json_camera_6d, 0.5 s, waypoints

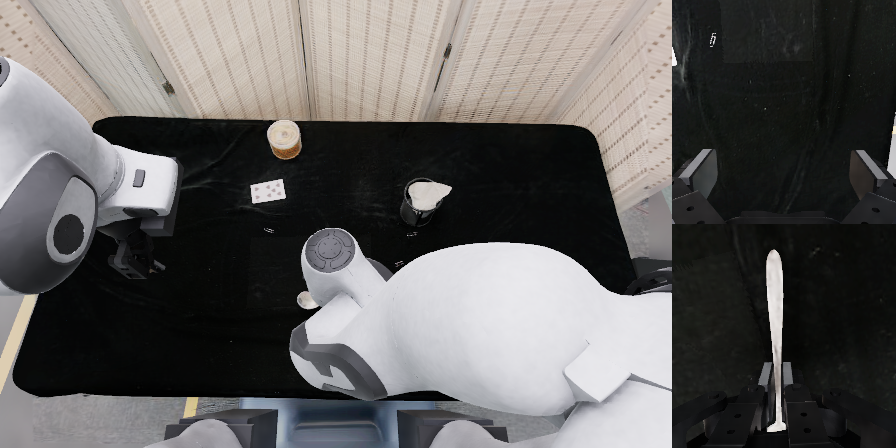R -2 175 794, 2 43 90, -20 89 -42, 5. L -265 21 563, 1 37 93, 0 93 -37, 85. Camera 849, -1 -41 -91
{"right": {"position": [-0.002, 0.175, 0.794], "rotation": [0.979, 0.175, -0.104, -0.202, 0.886, -0.417], "gripper": 0.005}, "left": {"position": [-0.265, 0.021, 0.563], "rotation": [1.000, -0.005, -0.004, 0.003, 0.929, -0.371], "gripper": 0.085}}

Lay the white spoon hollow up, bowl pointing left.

{"right": {"position": [-0.007, 0.205, 0.797], "rotation": [1.000, -0.002, -0.019, -0.006, 0.913, -0.408], "gripper": 0.000}, "left": {"position": [-0.265, 0.021, 0.563], "rotation": [1.000, -0.005, -0.004, 0.003, 0.929, -0.371], "gripper": 0.085}}
